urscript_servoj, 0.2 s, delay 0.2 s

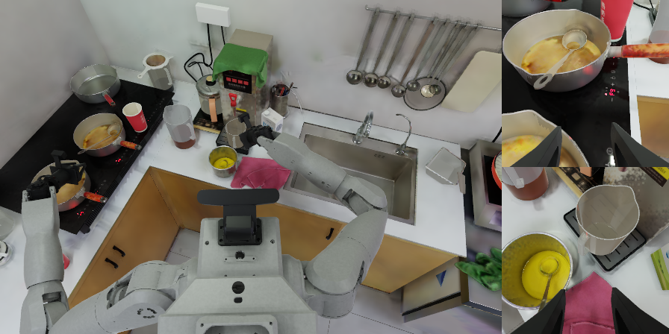R joints -58 -37 63 101 -92 -52 -36, 680 -11 452, 58 38 -73, 54 -84 0, 37. L joints -21 56 35 -92 42 35 35, 544 669 466, 86 -18 -48, -20 -98 0, 40. Camera -164 -28 1492, 55 0 -83, -2 -100 -1
servoj([-1.0058, -0.6421, 1.0914, 1.7543, -1.5972, -0.9035, -0.6348]) # right
rq_move(150) # right
servoj([-0.3687, 0.9745, 0.6192, -1.6136, 0.7368, 0.6090, 0.6097]) # left
rq_move(141) # left

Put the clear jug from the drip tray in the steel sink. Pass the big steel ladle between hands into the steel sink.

servoj([-1.1302, -0.6047, 1.2250, 1.6529, -1.5659, -0.8490, -0.4933]) # right
rq_move(148) # right
servoj([-0.3323, 1.0527, 0.5736, -1.4916, 0.7407, 0.5711, 0.6730]) # left
